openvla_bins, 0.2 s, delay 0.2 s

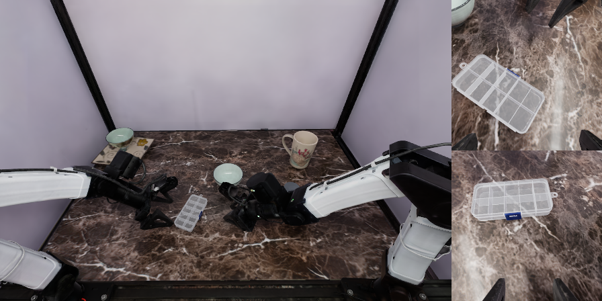R 15 197 683, -68 28 68, 46 -57 68, 45. L -175 185 664, 73 49 47, 21 50 -84, 92. Camera 655, -1 -76 -65

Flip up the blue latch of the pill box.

122 132 135 128 128 127 119 126 130 126 135 149 130 255
